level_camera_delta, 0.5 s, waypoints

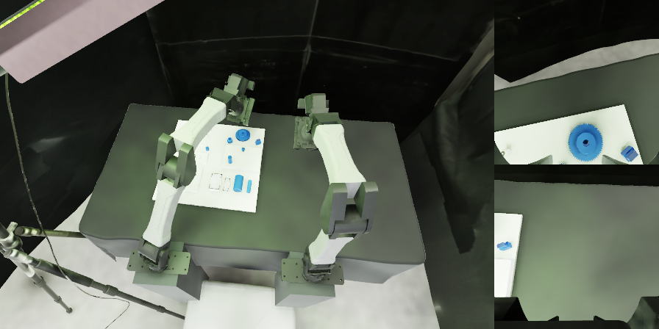R 204 780 538, 2 87 50, 100 1 -6, 40. L -29 823 694, 19 80 58, 95 1 -32, 56. Camera 932, 1 86 52, 100 -1 0

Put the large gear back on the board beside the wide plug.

R499501500500499500499 L491481495500501498499
